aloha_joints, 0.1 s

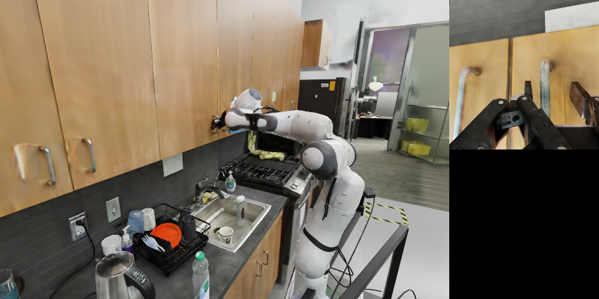R joints -1 -16 -25 -105 -1 148 -6, 579 -317 591, 77 -32 -55, 38 92 -1, 47. Camera -34 741 802, 45 -85 -27, -88 -47 0
[-0.021, -0.281, -0.436, -1.834, -0.015, 2.576, -0.110, 0.53]

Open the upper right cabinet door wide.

[-0.016, -0.263, -0.451, -1.789, 0.005, 2.558, -0.126, 0.53]
